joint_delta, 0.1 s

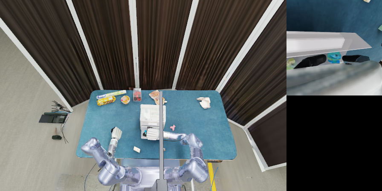R joints 56 -113 1 -34 -125 77 -24, 357 26 97, 35 42 -84, -19 91 38, 33, tips -3 93 114, -15 123 138, -22 85 85, -38 77 76, -54 79 68. L joints -41 -95 15 -91 41 85 66, 357 314 42, 18 38 -91, 91 -42 1, 39, tips -6 90 117, 8 123 142, 19 82 84, 31 76 70, 49 80 63. Camera -117 45 1411, 54 1 -84, 0 -100 -1

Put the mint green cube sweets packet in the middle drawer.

R498501500494500498495507t500500499i500499500 L500500500500500500500506t500500499i500500500
